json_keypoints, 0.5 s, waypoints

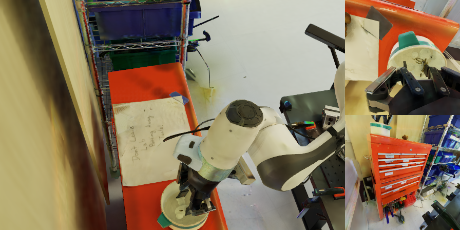R 801 243 369, 32 9 -94, -29 96 -1, 41. Camera 877 632 1296, -7 -58 -81, -99 11 0
{"arm": {"points": [762.5, 232.5, 482.0, 810.0, 214.0, 369.1, 792.3, 272.7, 368.7]}}

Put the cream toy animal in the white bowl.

{"arm": {"points": [768.0, 233.7, 476.6, 811.4, 235.3, 364.3, 805.3, 255.3, 364.2]}}
